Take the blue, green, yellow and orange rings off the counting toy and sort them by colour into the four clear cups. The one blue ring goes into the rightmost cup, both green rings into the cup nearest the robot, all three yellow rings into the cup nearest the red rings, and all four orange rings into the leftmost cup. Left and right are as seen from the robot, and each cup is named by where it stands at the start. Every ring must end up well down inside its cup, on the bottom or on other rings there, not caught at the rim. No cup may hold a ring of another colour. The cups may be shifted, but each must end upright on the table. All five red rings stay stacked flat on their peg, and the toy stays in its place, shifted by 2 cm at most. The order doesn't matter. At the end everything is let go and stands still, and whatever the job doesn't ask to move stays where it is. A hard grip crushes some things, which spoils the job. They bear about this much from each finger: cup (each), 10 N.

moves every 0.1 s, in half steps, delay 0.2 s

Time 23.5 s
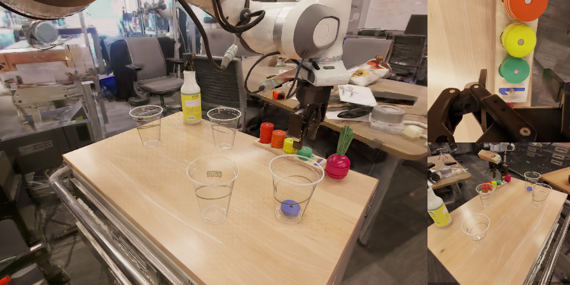C528 R557578387500600500572500569069e463485316

R511526504
R511522504
R511520504
R511520504
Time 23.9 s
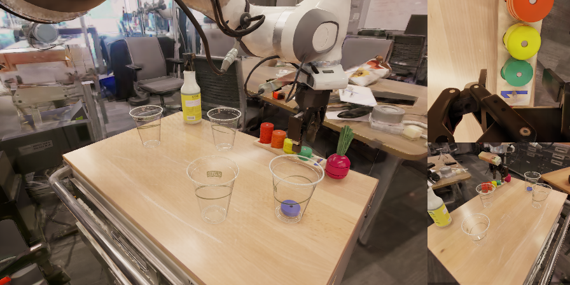C528 R557579387500600500572500569069e463487316

R511520504
R511518504
R510512503
R508506500
R504498499
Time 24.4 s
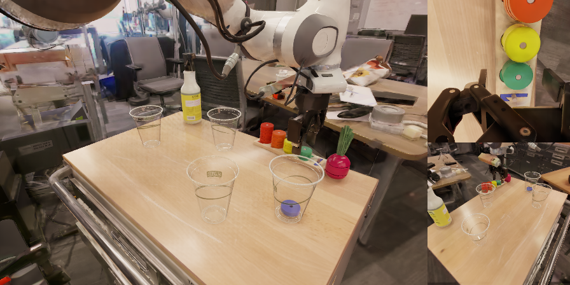C528 R558582388500600500574500567069e464489316

R501494498
R499494498
R495494496
R494498494
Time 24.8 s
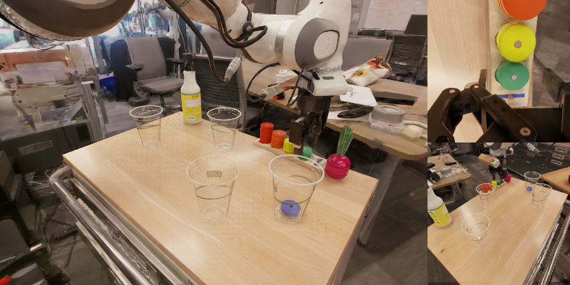C528 R559582388501600501574499567069e464490316

R494500494
R494498494
R495498496
R497498497
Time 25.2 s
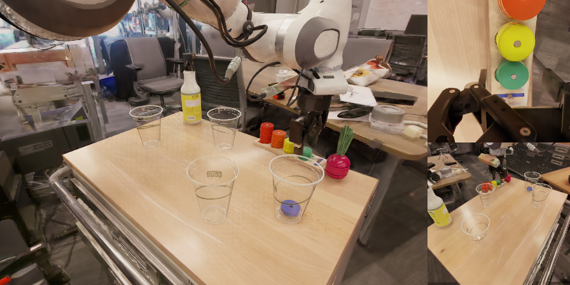C528 R559582388500600500574500567069e464490316

R497498497
R499498498
R499498498
R499498498500498500460
R499498498500498500460
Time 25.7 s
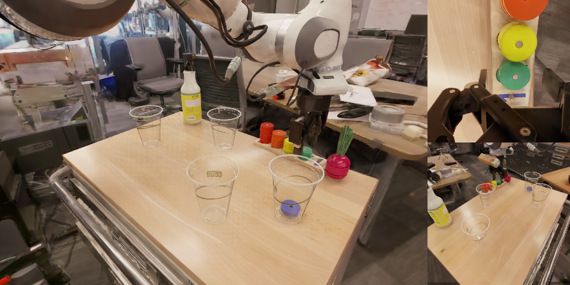C528 R558582388500600500574500567067e464490316

R499498498500498500463
R499498498500498500471
R499498498499500502481
R499498498499500502489
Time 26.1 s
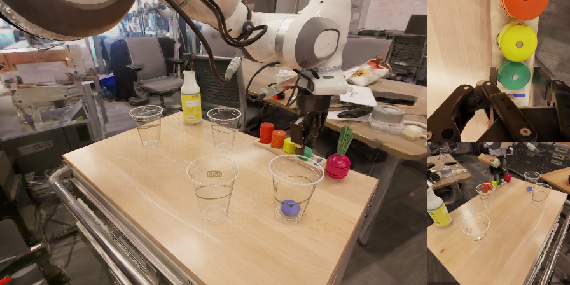C528 R558582388500600500574500567039e464490316

R499498498500500500492
R500498500500500500492
R500498500500500500492
hold
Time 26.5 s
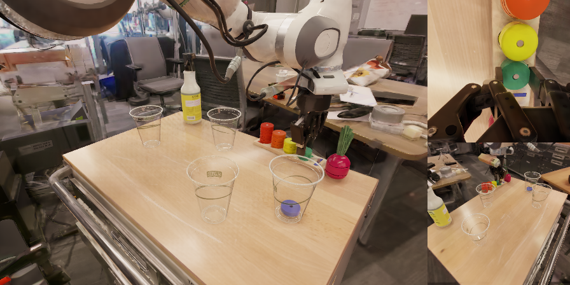C528 R558581388500600500574500567036e464490316

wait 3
R498494499
R498486499
R498478499
R496474499
R497456497
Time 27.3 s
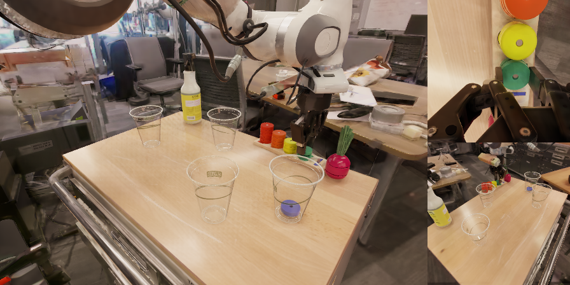C528 R558580388500600500574500567036e464489316

R499442498
R493408489
R490380484
R466376462
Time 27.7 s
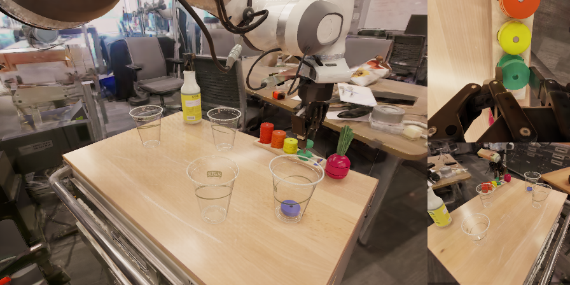C528 R558573388500600500574500567036e463485315

R439384439
R418424425
R404458418
R403486422
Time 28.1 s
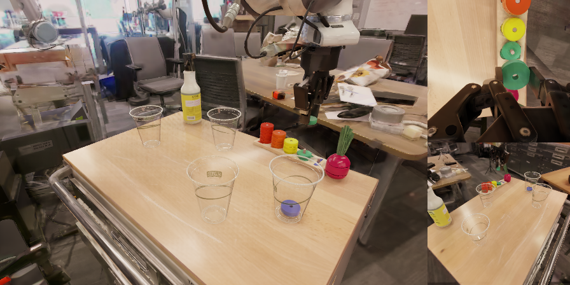C528 R554555383499600500574501567036e458472311

R426502440
R428508440
R433506440504498495490
R428504434504498495490
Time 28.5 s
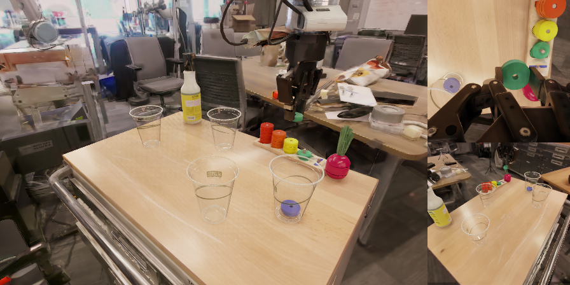C528 R540553373497600498574503567036e449455304

R447500446504498493490
R446496446504498493490
R444494443504498493490
R437496439504500493490
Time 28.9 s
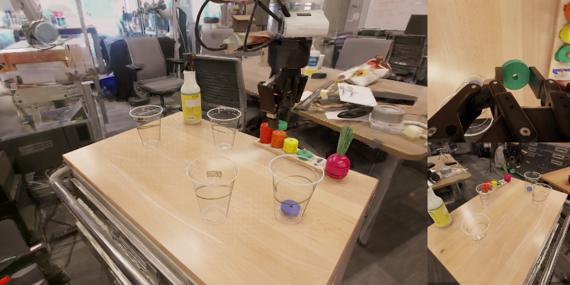C528 R532553366496600498574504567036e442448299

R454496452504500493490
R453494450505500491490
R449492447505500491490
R443494441505500491490
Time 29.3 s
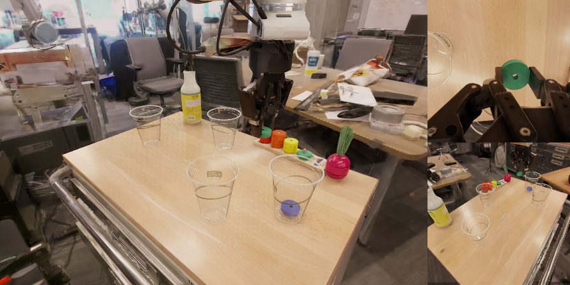C528 R521554358496600498573504568036e434441292

R460492454505502491490
R456490453505502491490
R458490454507502492490
R456492453506504494490
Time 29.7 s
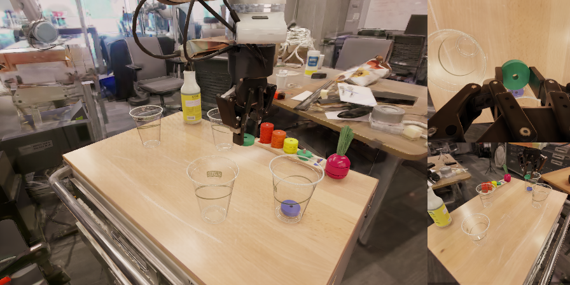C528 R511554350496600497572504569036e427436286

R463492457507504492490
R471494464507504492490
R481496473507504492490
R487498479507504492490
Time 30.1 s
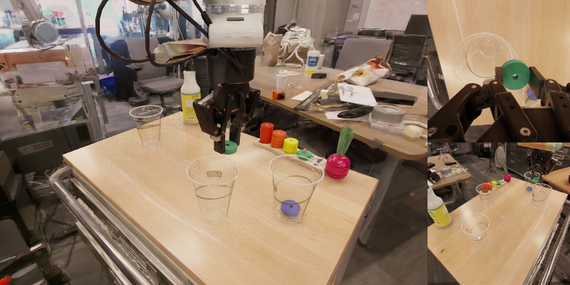C528 R503554344496600498572504569036e421433280

R496500484505504491490
R503498490505506491490
R506498494507506492490
R509496497507506492490
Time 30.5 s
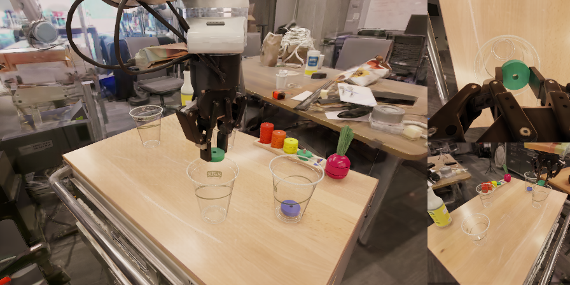C528 R499555340496600497572504570036e418432277

R509496497506506494490
R511494497506506494490
R516492501506506494490
R520492504507506492490
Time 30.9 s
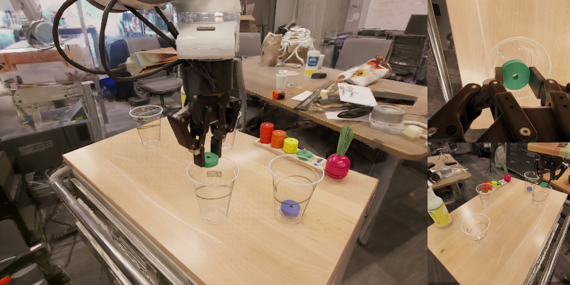C528 R496556338496600497572505570036e416432276

R523490507507506492490
R525490508507506492490
R526490510507506492490
R526490510507506492490
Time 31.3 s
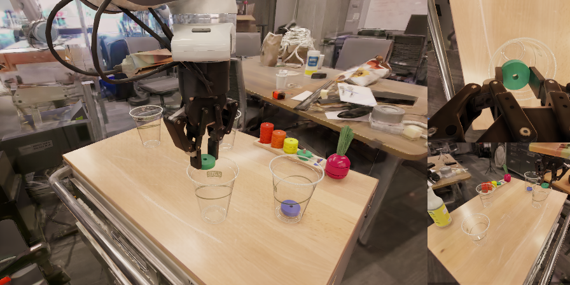C528 R496556338497600498572504570036e416431275

R522492509504506495490
R513494504503504497490
R509496505
R505498504
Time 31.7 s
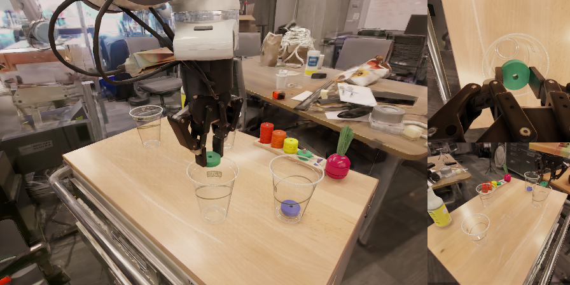C528 R498555338500600500573500568036e416431275

hold
hold
hold
hold
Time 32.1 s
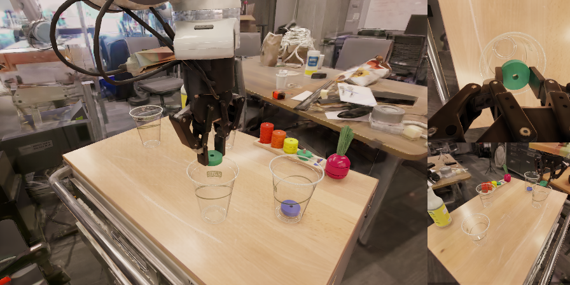C528 R499555339500600501573499568036e416431275

R501520502
R501538502
R501560502
R499580502
R499582502
R498578501
R499560502
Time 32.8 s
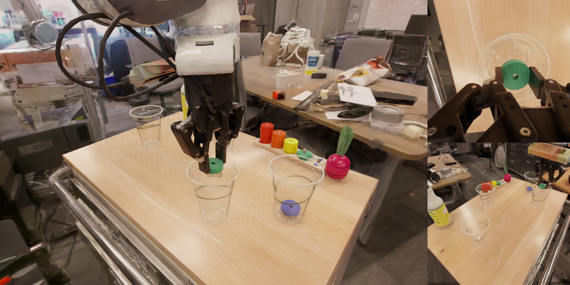C528 R499563339501600500573499568036e419432278

R497546503
R497530503
R497520503
R495514503
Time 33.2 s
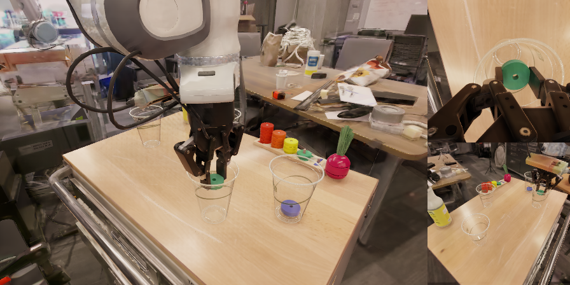C528 R499569339501600499573500568036e422433281

R495512503
R495510503501500502514
R495508503501500502506
R497506503501500502506
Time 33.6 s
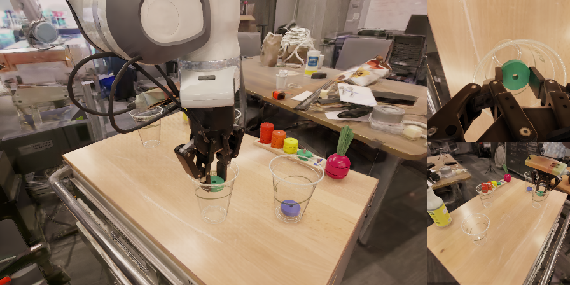C528 R499570339500600500574500567040e423434282

R498502501
R499500502
hold
hold
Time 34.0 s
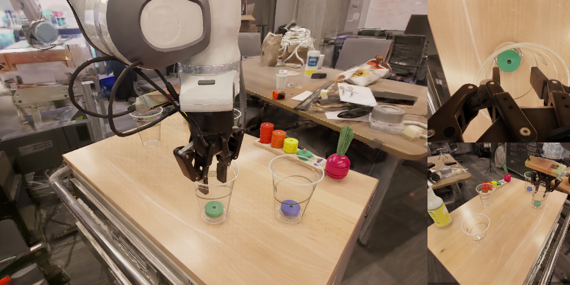C528 R499571339499600500574500567042e423434282

hold
hold
hold
hold
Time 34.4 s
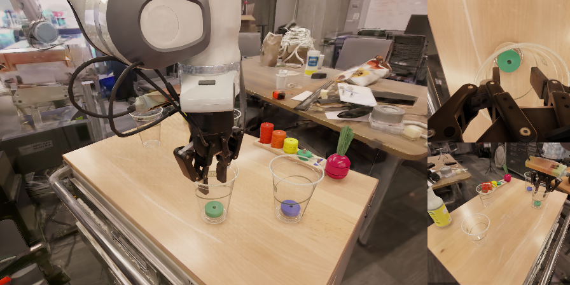C528 R499570339499600500574500568042e423434282

R502484501
R502468501
R502440501
R499416498
R515412511
R535416523
R543434530
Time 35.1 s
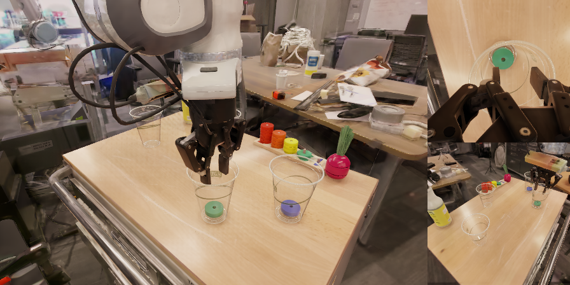C528 R500563341500600502574498568042e421433280

R557460540495500503508
R565484547493500502508
R575500555493500504505
R559510541492500506500
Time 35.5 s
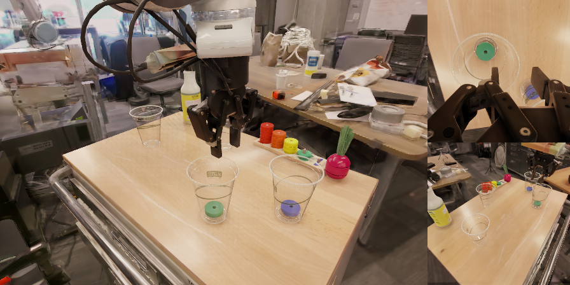C528 R507554347502600503573496568050e422433281

R562512544492502506500
R567510548494502506500
R575504555494502505500
R559502541496502505500
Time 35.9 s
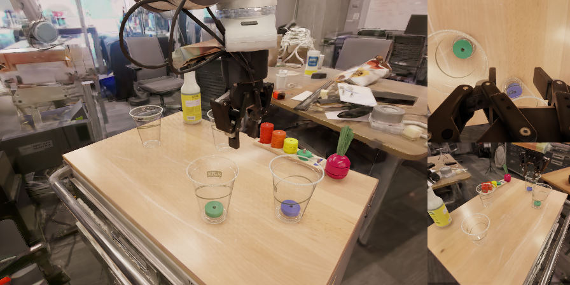C528 R516555354502600502573497568049e428437287

R562504544494500505508
R567504548494500506508
R575502555494500506506
R560502542496502505500
